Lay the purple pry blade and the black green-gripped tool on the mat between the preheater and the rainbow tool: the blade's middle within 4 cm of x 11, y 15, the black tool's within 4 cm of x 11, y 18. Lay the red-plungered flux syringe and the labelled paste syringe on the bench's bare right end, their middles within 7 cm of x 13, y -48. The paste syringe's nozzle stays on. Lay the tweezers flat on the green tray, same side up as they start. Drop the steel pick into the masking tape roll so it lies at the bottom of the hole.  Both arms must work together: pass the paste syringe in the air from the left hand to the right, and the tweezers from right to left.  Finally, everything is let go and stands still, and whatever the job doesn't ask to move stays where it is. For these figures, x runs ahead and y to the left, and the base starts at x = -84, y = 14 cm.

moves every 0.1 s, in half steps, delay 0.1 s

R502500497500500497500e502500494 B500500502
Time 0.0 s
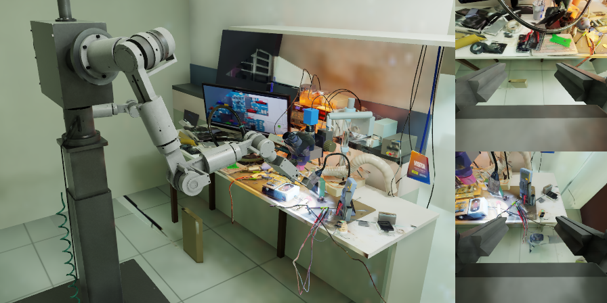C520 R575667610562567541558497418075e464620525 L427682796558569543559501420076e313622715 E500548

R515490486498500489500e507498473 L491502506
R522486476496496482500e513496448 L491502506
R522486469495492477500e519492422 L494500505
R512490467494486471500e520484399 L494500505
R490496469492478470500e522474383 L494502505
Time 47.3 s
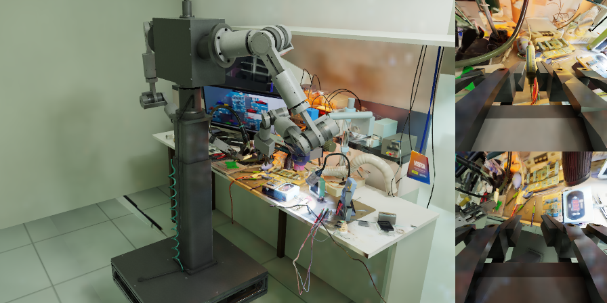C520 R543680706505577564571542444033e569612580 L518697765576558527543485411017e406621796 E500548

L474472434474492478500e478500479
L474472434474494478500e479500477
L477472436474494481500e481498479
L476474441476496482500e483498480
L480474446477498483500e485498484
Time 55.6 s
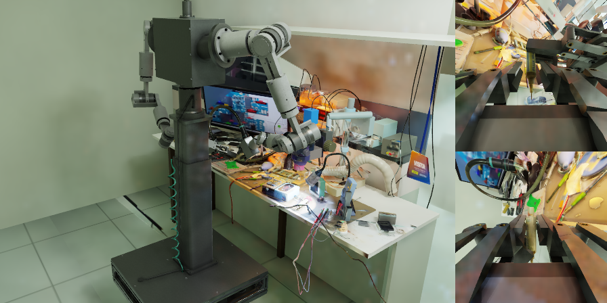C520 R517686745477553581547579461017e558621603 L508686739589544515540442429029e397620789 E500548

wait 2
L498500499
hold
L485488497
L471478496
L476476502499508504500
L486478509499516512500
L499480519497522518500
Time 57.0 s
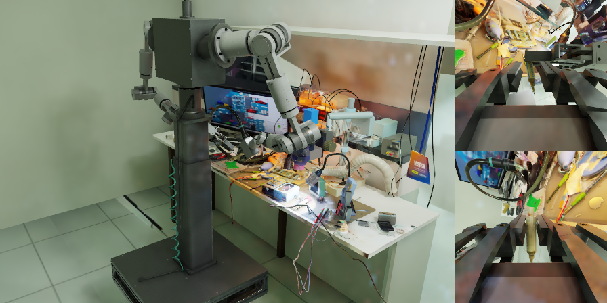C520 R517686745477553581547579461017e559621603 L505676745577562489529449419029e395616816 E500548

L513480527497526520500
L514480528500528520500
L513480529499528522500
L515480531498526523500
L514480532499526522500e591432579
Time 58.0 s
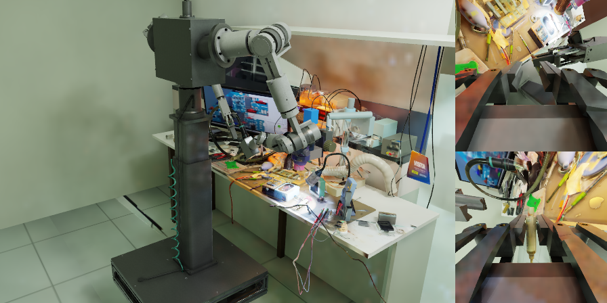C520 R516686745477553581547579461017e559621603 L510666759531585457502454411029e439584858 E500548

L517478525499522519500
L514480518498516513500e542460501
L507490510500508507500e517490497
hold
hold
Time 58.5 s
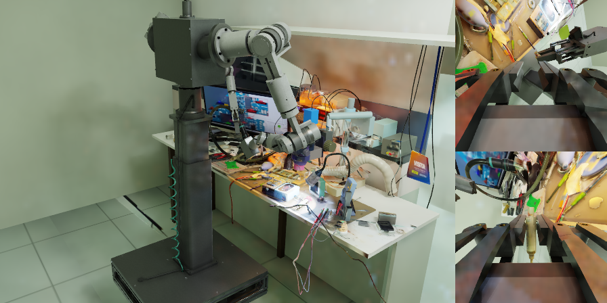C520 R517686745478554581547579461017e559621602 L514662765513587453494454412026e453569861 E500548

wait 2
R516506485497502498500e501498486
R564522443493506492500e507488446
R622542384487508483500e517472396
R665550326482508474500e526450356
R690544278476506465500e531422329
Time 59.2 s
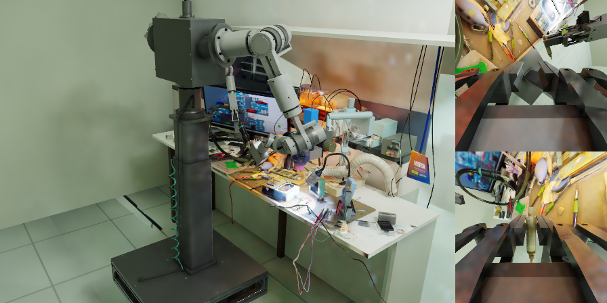C520 R535692729486560579552572454017e561615588 L513662765513587453494454412026e452569861 E500548

R696522250472500457500e533392323
R684494240469492455500e537366331
R659466257467484454500e541348356
R625446289466476458500e543346388
R591440336472472464500e539360420
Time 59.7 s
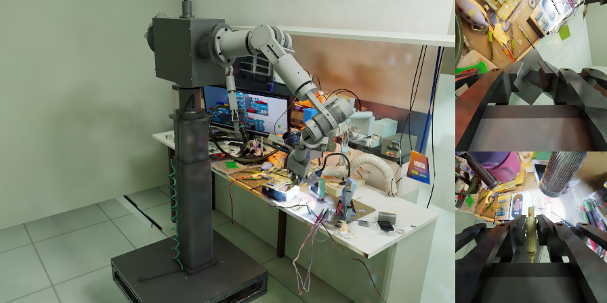C520 R582690667509579561578532446017e571586548 L513662765513587453494454412026e452569861 E500548

R563448387479478475500e531388451
R533468435486486485500e521432475
R511488475494494495500e509474492
R501498496
hold
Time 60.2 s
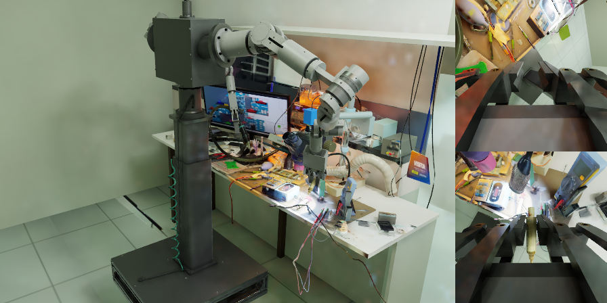C520 R594680646515585551589511455017e577565537 L513662765513587453494454412026e452569861 E500548

hold
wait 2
R516502499500500497500e502502501
R552510496497500490500e498512506
R596520491493502482500e496528512
R637524482488506479500e493544520
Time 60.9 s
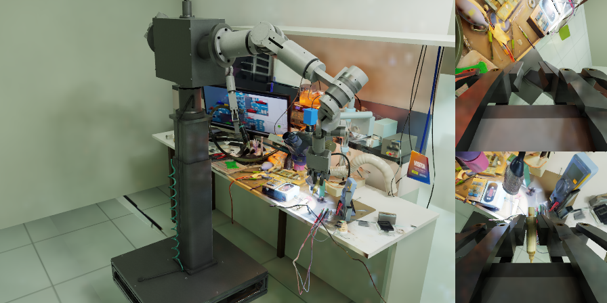C520 R601682645519585550589506456017e576567538 L513662765513587453494454412026e452569861 E500548

R666526470483508475500e491554528
R682526455481512476500e491562536
R678528437478514479500e491566543
R660534421477518488500e491568550
R633542409478518496500e493570557
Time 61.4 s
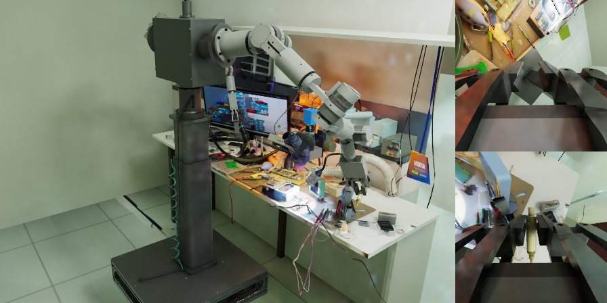C520 R646689633541586531584479450017e574582547 L513662765513587453494454412026e452569861 E500548

R596552409481516506500e492566561
R553564415484516515500e494562565
R514572431489514522500e496558566
R480578453495510526500e496550566
R452578474500506530500e497542562
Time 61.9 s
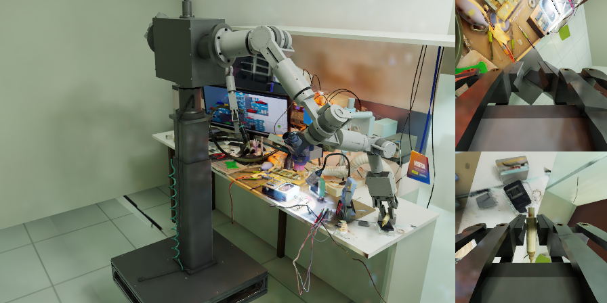C520 R663705610533594512580479444017e573598563 L513662765513587453494454412026e452569861 E500548

R439570495503504530500e499534556
R441556509507502525500e500526547
R451540513507500518500e498518533
R467524511505500511500e499510519
R488508506e501504508
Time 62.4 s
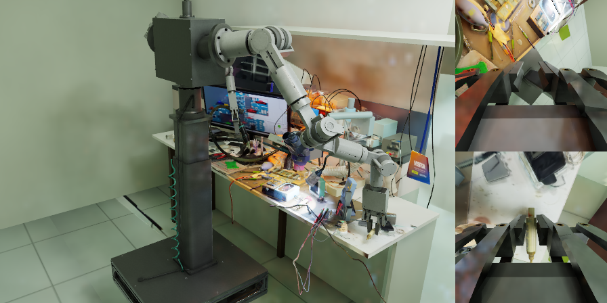C520 R649720610512598515582498442017e572606575 L513662765513587453494454412026e452569861 E500548

hold
hold
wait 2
R500504500
R502506501
R503506502
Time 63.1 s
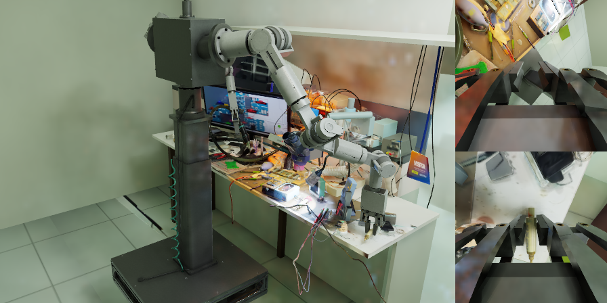C520 R648721610511598515582500442017e572607576 L513662765513587453494454412026e452569861 E500548

R502504501
R502506501
R502506501
R500506503
R500506503
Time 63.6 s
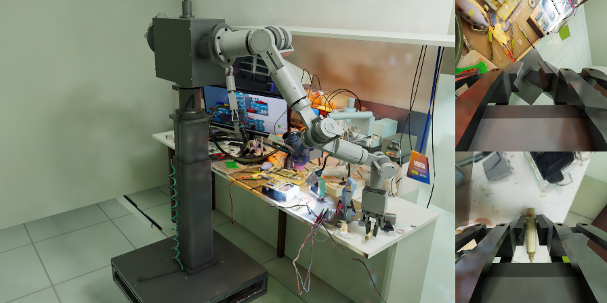C520 R649722611511598515581500442017e573607577 L513662765513587453494454412026e452569861 E500548

R500508503497500500500
R502506501
R502504501
R500506500
R502506501
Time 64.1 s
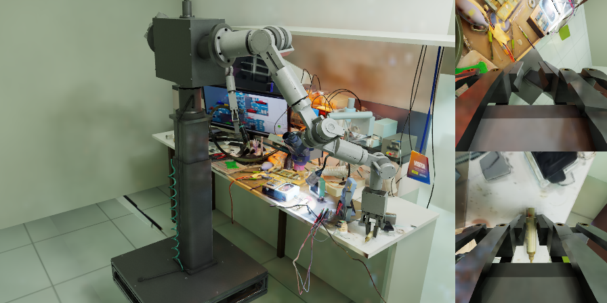C520 R649724611511598514582499442017e574607579 L513662765513587453494454412026e452569861 E500548

R500506503
R500506503
R500504500
R500504500
R500506500
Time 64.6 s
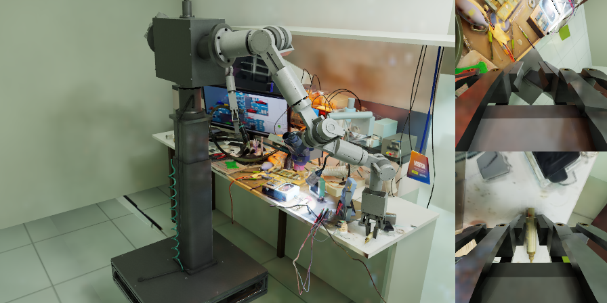C520 R649725611511598514581499442017e574607580 L513662765513587453494454412026e452569861 E500548

R500506500
hold
hold
hold
hold
R500500500500500500514
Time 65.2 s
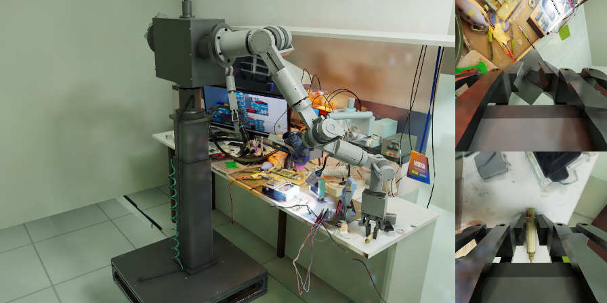C520 R649726611511598514581499442017e574608580 L513662765513587453494454412026e452569861 E500548

R500500500500500500511
R499502502500500500509
hold
hold
hold
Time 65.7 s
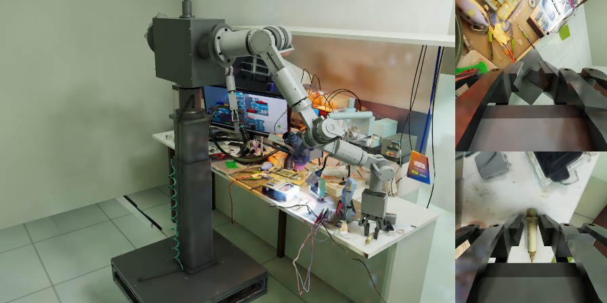C520 R649726611511598514582499442027e574607580 L513662765513587453494454412026e452569861 E500548

R498500499
R500498500
R494476495
R487456491
R465442494
R444432499
R436428503500498500505
R432426507502498501505
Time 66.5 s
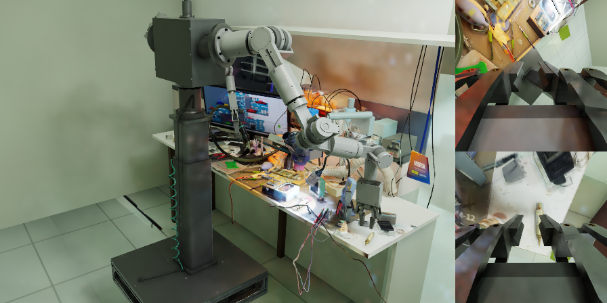C520 R641712612511598514582499442027e566605570 L513662765513587453494454412026e452569861 E500548

R434424506501498498506
R432426505
R444438506
R454452501
R477474501
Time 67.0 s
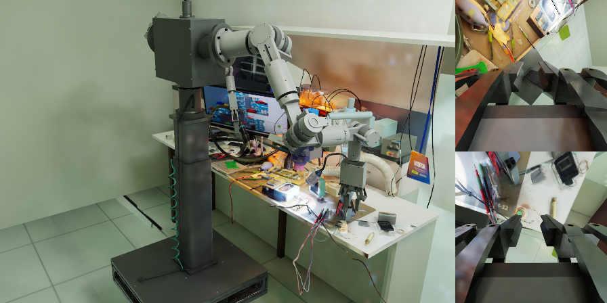C520 R625693614512598515582499443032e554601558 L513662765513587453494454412026e452569861 E500548

R493494500
hold
hold
R498506506502502501500e499502502
R492520524506502499500e490508507
R480536550512500497500e476516512
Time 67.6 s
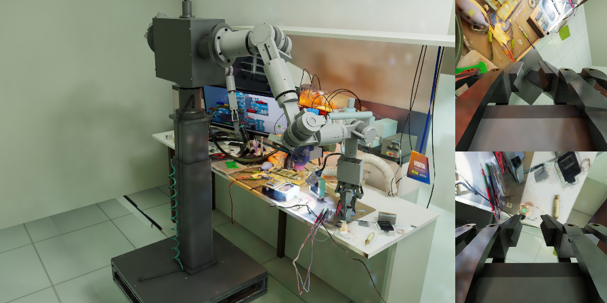C520 R622692615511598516582500443032e552600557 L513662765513587453494454412026e452569861 E500548

R471550573518500496500e464522518
R461556593519500494500e458526526
R452558609523502492500e450528530
R447556620526504492500e445528534
R439550627526504492500e442528539
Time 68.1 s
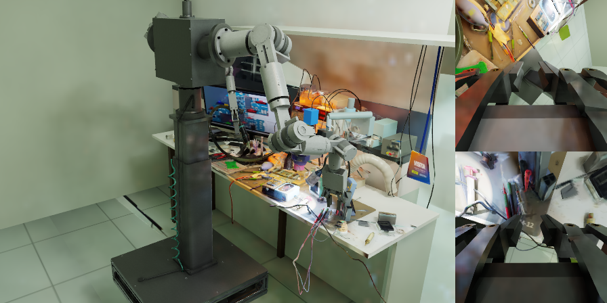C520 R613706638517593533581506442032e542606563 L513662765513587453494454412026e452569861 E500548

R434538627526504492500e443524540
R434528623526506492500e444520539
R439516614523506492500e448516537
R439508599520506493500e454512533
R450502582518506493500e460510528
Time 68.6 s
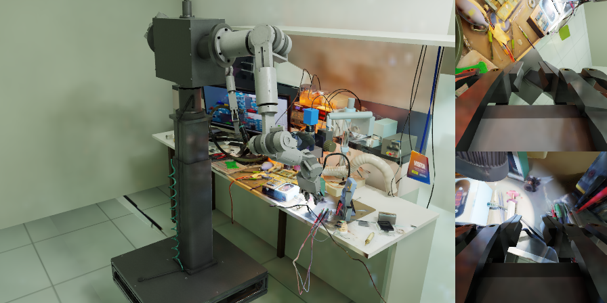C520 R597715670526581552579513440032e528612573 L513662765513587453494454412026e452569861 E500548

R463498560514504495500e472506521
R477496535507502498500e483504513
R491498513e494502505
R498500503
hold
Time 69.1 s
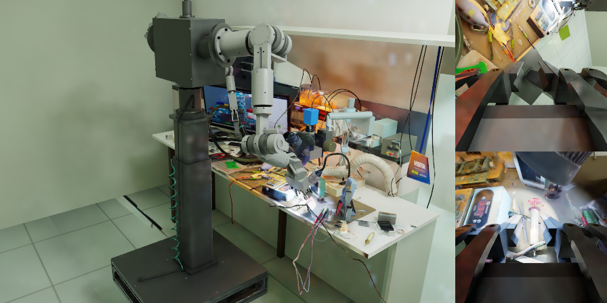C520 R589715681530576558578515439032e522613577 L513662765513587453494454412026e452569861 E500548

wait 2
R502502501
R503504502
R503504502
R503504502
R503504502
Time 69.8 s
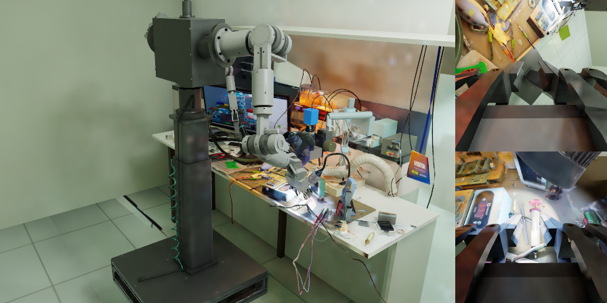C520 R590715682530576558578515439032e522614578 L513662765513587453494454412026e452569861 E500548

R505504504
R505504504500502500500
R505506504
R504506501
R503504502
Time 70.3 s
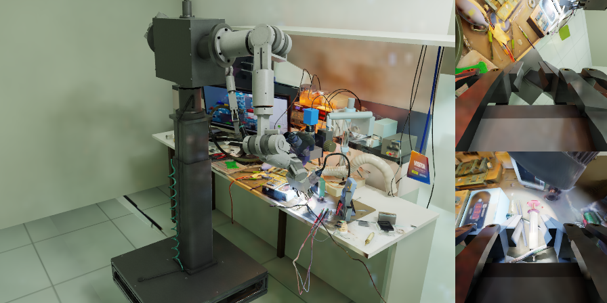C520 R591716683531576557577515439032e523614579 L513662765513587453494454412026e452569861 E500548

R503506502
R503506502
R502506504
R502506504
R503506502
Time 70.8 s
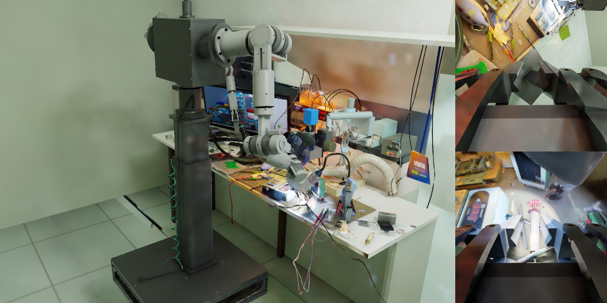C520 R591718684531576558577516438032e524615580 L513662765513587453494454412026e452569861 E500548

R503506502
R503506502
R503506502
R503506502
R503506502
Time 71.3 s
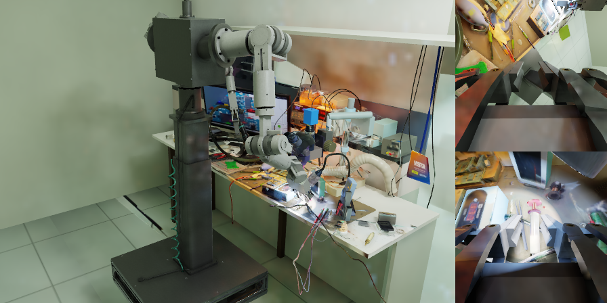C520 R592719685531576558577516438032e525615581 L513662765513587453494454412026e452569861 E500548

R503506502
R502506504
R503506502
R503506502
R503506502
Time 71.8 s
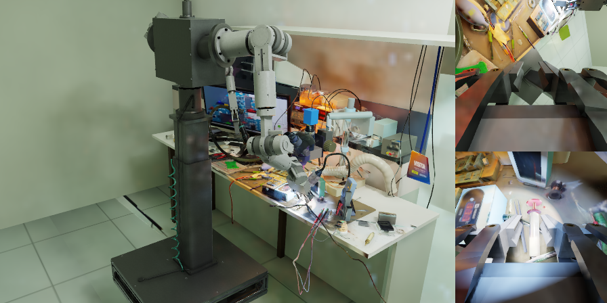C520 R592721685531576558577516438032e527616582 L513662765513587453494454412026e452569861 E500548

R502506501
R502506501
R503506502
R503504502
R500506500
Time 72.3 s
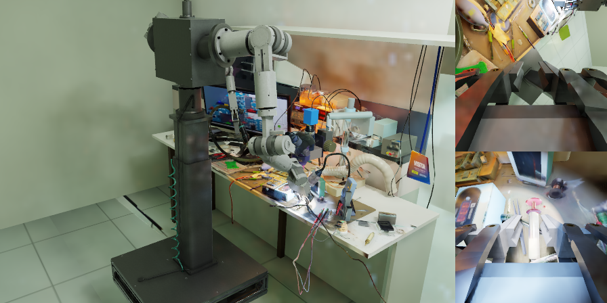C520 R593722686531576558577516438032e528616582 L513662765513587453494454412026e452569861 E500548

R500508500
R502504501
hold
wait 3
R500500500500500500494
R500500500500500500494
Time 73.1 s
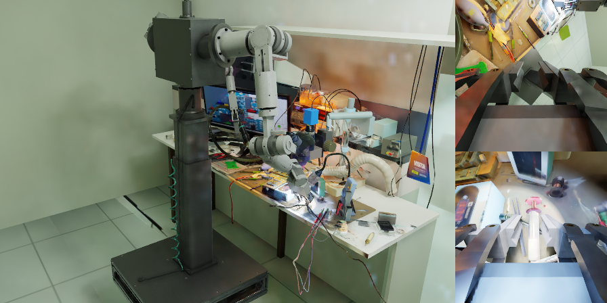C520 R593723686531576558577516438032e529616582 L513662765513587453494454412026e452569861 E500548

R501500498500500500487
R500500500500500500487
R500502500500500500487
R500502500500500500489
R498500499499500502494
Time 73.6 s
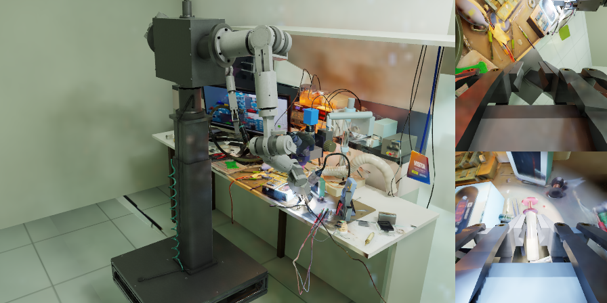C520 R593723686531576558577516438018e529616582 L513662765513587453494454412026e452569861 E500548

R498500499500500500494
R499500502500500500494
R501500498500500500504
hold
hold
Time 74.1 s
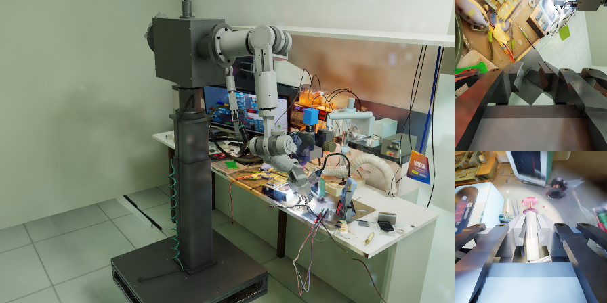C520 R593723686531576558577516439018e529616582 L513662765513587453494454412026e452569861 E500548

hold
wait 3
R500498503504500498500
R500494503509500494500
R503492500510500493500
R501496498508500493500
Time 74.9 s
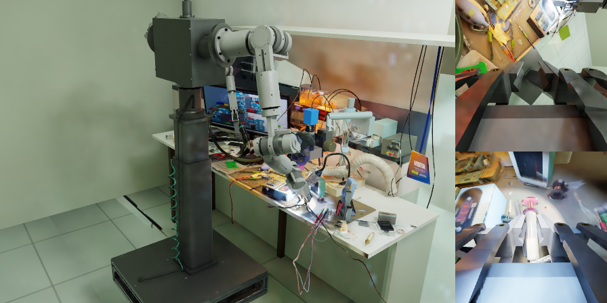C520 R593722687532572561578516439018e533616579 L513662765513587453494454412026e452569861 E500548

R502496501508500493500
R506494502508500493500
R502496501508500493500
R506494502509500492500
R504494501508500493500
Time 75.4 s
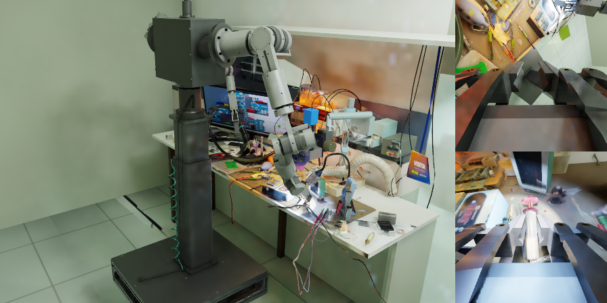C520 R593721687537565566578516440018e547613573 L513662765513587453494454412026e452569861 E500548

R505496504505500494500
R504498505
R505498506504500498500
R504498505
R505498504502500497500
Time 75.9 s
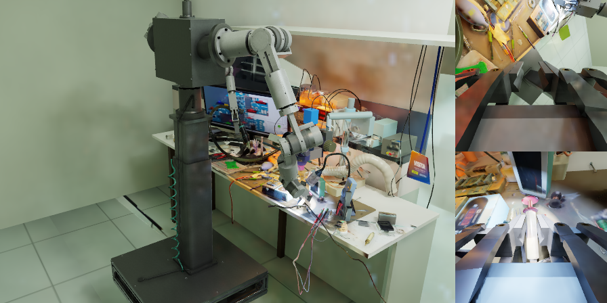C520 R594721688540561569579516440018e553613574 L513662765513587453494454412026e452569861 E500548

R505498504
R506498505
R504500505
R504500505501502498500
R505500504
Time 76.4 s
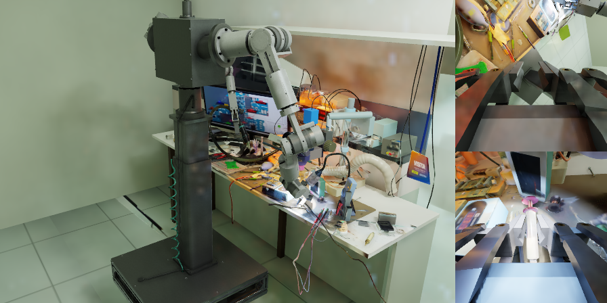C520 R596720689541560569579515440018e554613575 L513662765513587453494454412026e452569861 E500548

R505500504
R505500506
R504500505
R502500504
hold
